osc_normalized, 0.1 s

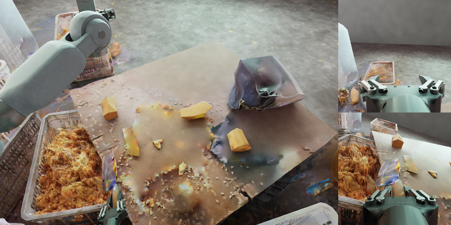R 446 112 60, 84 29 -45, 44 -86 26, 27. L 907 280 483, 86 41 -29, 43 -90 0, 93. Camera 187 -134 866, 63 13 -76, 20 -98 0

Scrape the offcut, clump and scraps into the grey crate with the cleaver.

[0.065, -0.037, 0.046, -0.013, -0.012, 0.031, 1.00, 0.000, 0.000, 0.000, 0.000, 0.000, 0.000, -0.85]
